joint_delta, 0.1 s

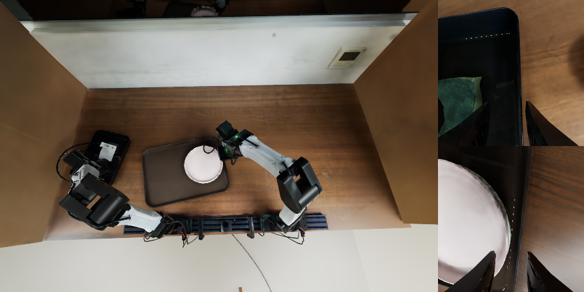R joints 36 106 74 -47 -7 24, 297 -3 75, 8 22 -97, 26 -95 -20, 30. L joints 53 105 61 -22 29 66, 305 515 61, 59 -2 -81, -25 -95 -17, 36. Camera 21 32 913, 36 -1 -93, -3 -100 0

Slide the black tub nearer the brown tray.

R510495534474492511500 L500529498507500506499
